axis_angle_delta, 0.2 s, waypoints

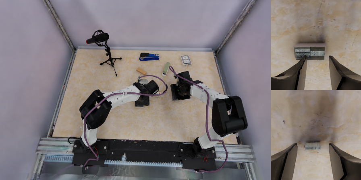R 323 -225 22, 33 5 -94, 14 -99 0, 56. L 271 15 36, 34 1 -94, 3 -100 0, 37. Camera -88 31 913, 46 3 -89, 4 -100 -1

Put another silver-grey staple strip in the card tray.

right rotation: 0.01 -0.01 1.00 0.1; gripper: 5.7
left position: 0.1 0.0 0.1; rotation: 0.98 0.00 0.21 0.5; gripper: 3.8
